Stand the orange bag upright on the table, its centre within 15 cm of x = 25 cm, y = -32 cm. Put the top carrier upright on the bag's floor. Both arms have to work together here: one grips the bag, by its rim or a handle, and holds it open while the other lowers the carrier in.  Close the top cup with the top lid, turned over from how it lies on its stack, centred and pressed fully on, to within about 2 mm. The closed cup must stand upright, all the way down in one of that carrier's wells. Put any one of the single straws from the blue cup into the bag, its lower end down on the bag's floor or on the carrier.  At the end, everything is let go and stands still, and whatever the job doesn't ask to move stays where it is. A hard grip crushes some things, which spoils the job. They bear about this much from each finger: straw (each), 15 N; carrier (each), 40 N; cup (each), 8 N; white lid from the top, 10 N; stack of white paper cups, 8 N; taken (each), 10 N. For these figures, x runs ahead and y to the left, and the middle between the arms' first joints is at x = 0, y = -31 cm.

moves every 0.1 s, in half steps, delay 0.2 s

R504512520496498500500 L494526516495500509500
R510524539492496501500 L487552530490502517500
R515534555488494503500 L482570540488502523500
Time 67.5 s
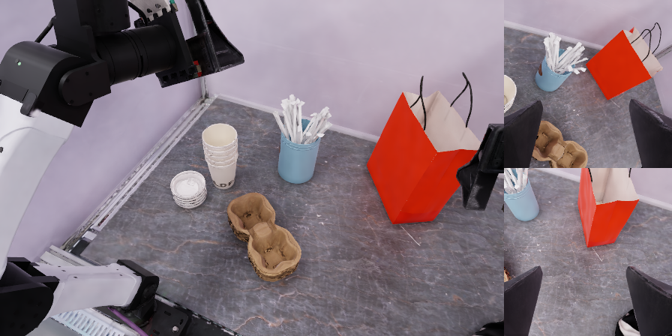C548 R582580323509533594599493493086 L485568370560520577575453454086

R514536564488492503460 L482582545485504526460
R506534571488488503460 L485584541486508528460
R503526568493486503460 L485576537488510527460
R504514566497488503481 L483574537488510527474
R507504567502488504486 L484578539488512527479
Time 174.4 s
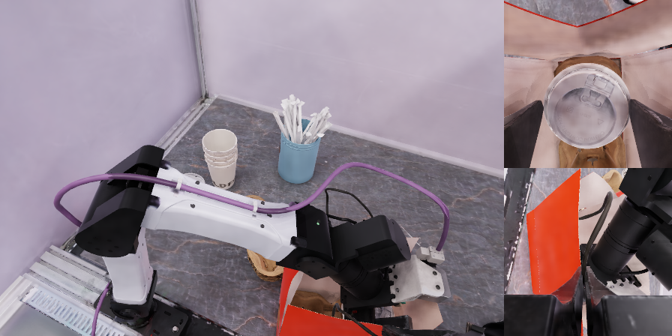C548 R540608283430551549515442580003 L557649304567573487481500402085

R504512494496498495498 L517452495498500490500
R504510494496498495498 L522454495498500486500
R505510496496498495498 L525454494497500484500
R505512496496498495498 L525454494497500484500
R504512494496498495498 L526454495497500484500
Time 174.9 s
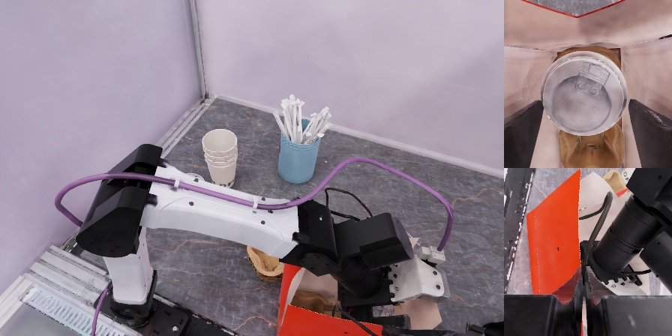C548 R540608283430551549515442580003 L555649304564576487481500402085

R504512494496498495498 L526454495497500484500
R504512494496498495498 L524458494497500484500
R504512494496498495498 L519468494497500488500
R504512494496498495498 L514478496498500490500
R504512494496498495498 L512480497498500490500
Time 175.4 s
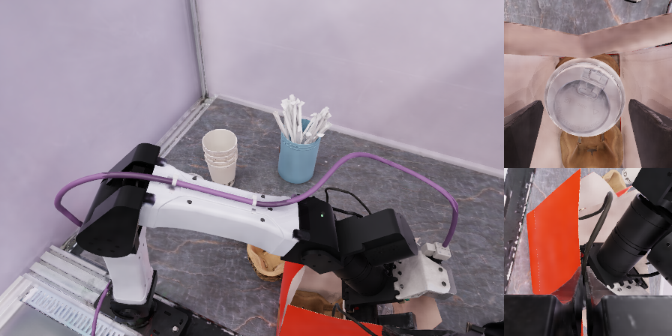C548 R540608283430551549515442580003 L556646304566574487481500402085

R505512496496498495498 L510484498499500492500
R505512496496498495498 L506488499
R504512494496498495498 L502490499
R504512494496498495498 L500492500
R504510494496498495498 L498494501
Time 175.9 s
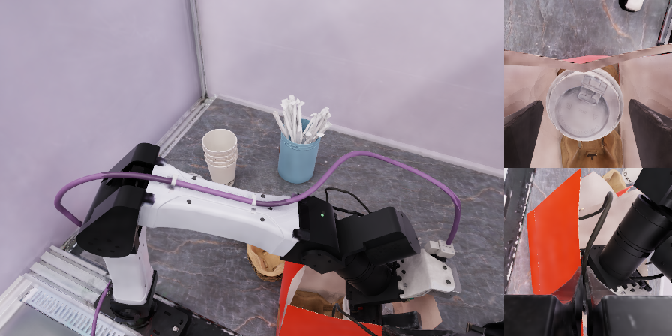C548 R540608283430551549515442580003 L558644303568572487481501402085

R504510494496498495498 L498496501
R504512494496498495498
R504512494496498495498 L496504500
R505510496496498495498 L496504502
R505512496496498495498 L496504500
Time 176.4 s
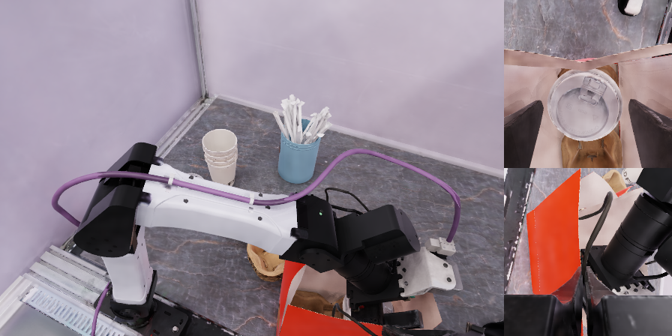C548 R540608283430551549515442580003 L558643303569571487481501402085

R504510494496498495498 L496504500
R504510494496498495498 L496504502
R504510494496498495498 L496504500
R504512494496498495498 L496504500501500502460
R504512494496498495498 L496504502501500502460
R504512494496498495498 L498506501501500502460
R505512496496498495498 L497508499499500503474
R505512496496498495498 L497508499499500503479
R504512494496498495498 L497508499499500503489
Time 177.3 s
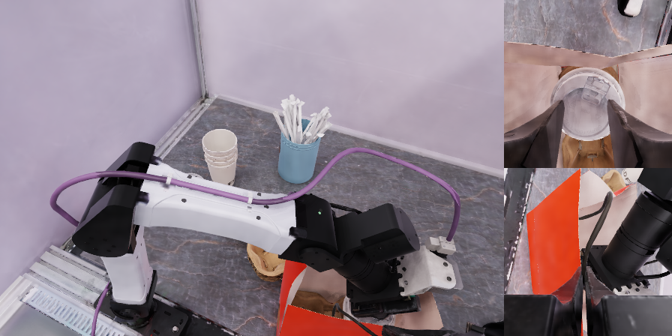C548 R540608283430551549515442580003 L558642304570571487481501402038

R504512494496498495498 L497508499
R504512494496498495498 L497508499
R504512494496498495498 L497508499
R501510497496494495498 L483482496
R498510501496490495498 L468456492499500498500
R497510499498490496498 L468454492
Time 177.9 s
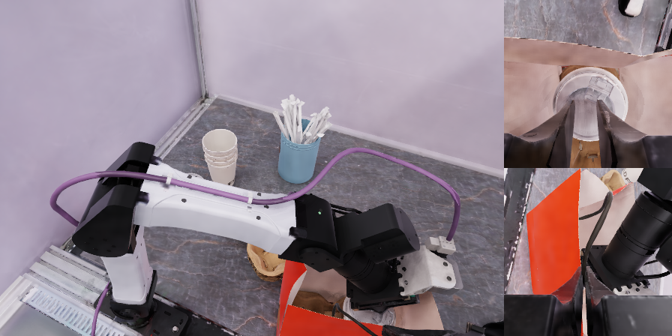C548 R540608283430551549515442580003 L558642304570571488481501402022

R499510503498492494498 L473426494
R501510508498496494498 L481408497499500494500
R508510518 L490388498499500492500
R507504521 L499394498499500487500
R502498521505502496497 L499386498498500486500
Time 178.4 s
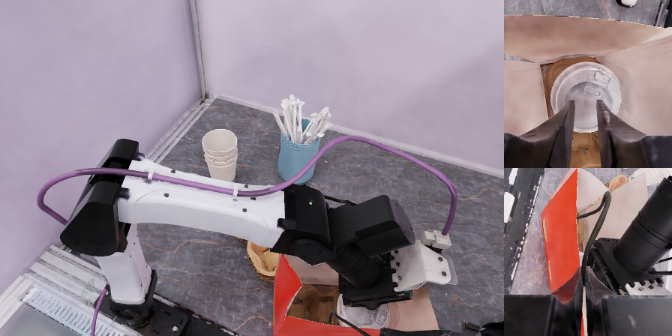C548 R540609283428553544511445583003 L554637303568573487481501402022

R495482524512502502498 L495390498499500487500
R491466530518502507498 L494392496499500492500
R487458531520502511498 L494422496
R487458531522500510498 L496428500498498496500
R484456529522500510498 L497436503497498499500
